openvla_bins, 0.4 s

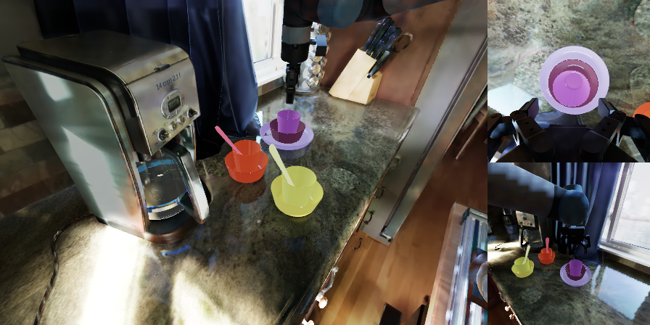R 145 -211 730, 5 73 68, -20 68 -71, 85. Camera 429, -1 -80 -60

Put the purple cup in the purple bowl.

done
